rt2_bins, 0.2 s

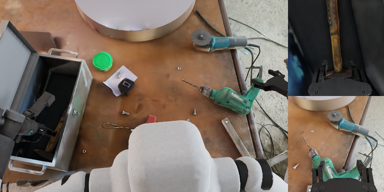R 359 -431 253, 74 31 -59, 40 -92 2, 72. L 261 427 119, 17 -10 -98, -53 -85 -1, 51. Camera -38 47 1151, 37 -2 -93, -9 -100 -1

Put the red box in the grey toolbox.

0 128 128 128 128 128 128 0 150 115 151 118 115 111 74
